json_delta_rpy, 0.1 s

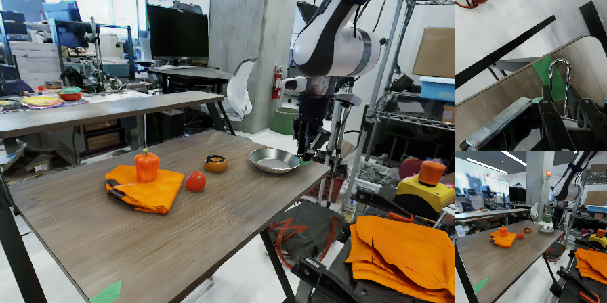R 545 -241 27, 0 0 -100, -89 46 0, 24. Camera 257 421 300, 60 -70 -37, -74 -67 6

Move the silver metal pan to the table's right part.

{"arm": {"grip": 0.00}}
